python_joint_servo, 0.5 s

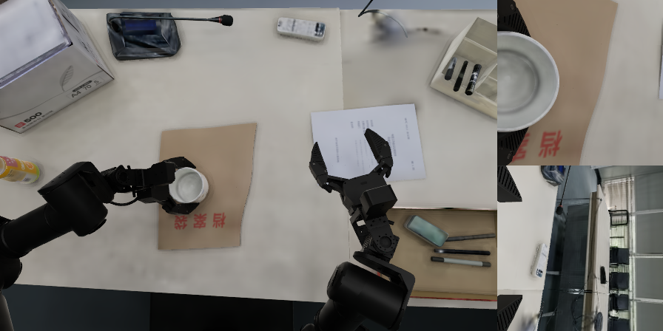R joints 5 -10 -35 -149 -7 67 43, 478 -346 235, 93 25 -28, 26 -97 -1, 108. L joints -48 44 -58 -123 29 66 -40, 377 7 39, 7 -54 -84, -99 -12 0, 94. Camera 295 -196 977, 15 6 -99, 1 -100 -6
right.servo_j([0.086, -0.168, -0.606, -2.598, -0.127, 1.171, 0.753])
right.gripper.move(0.108)
left.servo_j([-0.836, 0.765, -1.011, -2.155, 0.501, 1.155, -0.690])
left.gripper.move(0.094)

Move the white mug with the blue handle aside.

left.servo_j([-0.821, 0.811, -0.853, -2.188, 0.594, 1.276, -0.650])
left.gripper.move(0.075)
